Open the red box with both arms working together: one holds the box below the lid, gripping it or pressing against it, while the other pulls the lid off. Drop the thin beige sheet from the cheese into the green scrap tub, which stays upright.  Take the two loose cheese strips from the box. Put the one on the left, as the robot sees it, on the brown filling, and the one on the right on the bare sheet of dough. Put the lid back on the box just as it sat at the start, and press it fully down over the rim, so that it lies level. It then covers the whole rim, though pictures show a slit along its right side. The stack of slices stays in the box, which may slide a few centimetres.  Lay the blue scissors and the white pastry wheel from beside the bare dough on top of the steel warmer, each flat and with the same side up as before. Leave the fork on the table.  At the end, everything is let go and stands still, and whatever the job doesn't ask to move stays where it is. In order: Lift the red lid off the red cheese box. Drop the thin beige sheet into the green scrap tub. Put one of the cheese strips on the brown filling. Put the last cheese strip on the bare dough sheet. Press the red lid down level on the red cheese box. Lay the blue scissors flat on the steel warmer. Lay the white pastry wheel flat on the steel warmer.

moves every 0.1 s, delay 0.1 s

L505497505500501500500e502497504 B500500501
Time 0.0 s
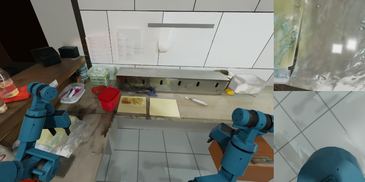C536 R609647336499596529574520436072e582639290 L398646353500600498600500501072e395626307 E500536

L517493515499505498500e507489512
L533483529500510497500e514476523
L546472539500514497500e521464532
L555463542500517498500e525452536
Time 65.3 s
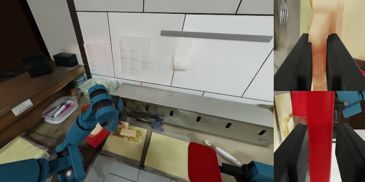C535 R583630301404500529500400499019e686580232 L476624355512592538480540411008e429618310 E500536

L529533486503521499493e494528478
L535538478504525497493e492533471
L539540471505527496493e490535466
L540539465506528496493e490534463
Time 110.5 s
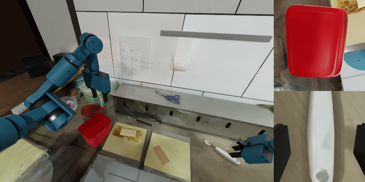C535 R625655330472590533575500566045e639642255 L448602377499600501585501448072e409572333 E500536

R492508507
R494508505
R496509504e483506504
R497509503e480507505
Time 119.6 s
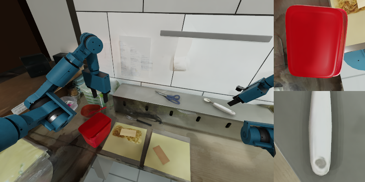C535 R633606377474590535579500561067e634599312 L448602377499600501585501448072e409572333 E500536

R502493498
R500498500
hold
hold
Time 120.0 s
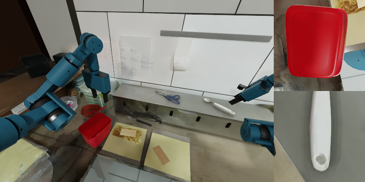C535 R633604377474590535579500561067e634597313 L448602377499600501585501448072e409572333 E500536

hold
hold
hold
hold
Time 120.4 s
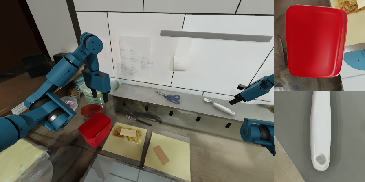C535 R633604377474590535579500561067e634597313 L448602377499600501585501448072e409572333 E500536

hold
hold
hold
hold
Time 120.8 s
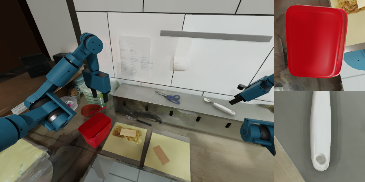C535 R633604377474590535579500561067e634597313 L448602377499600501585501448072e409572333 E500536

hold
hold
hold
hold
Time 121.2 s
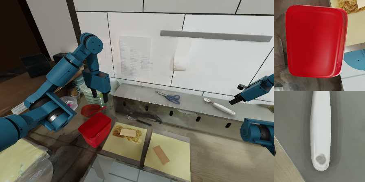C535 R633604377474590535579500561067e634597313 L448602377499600501585501448072e409572333 E500536

done
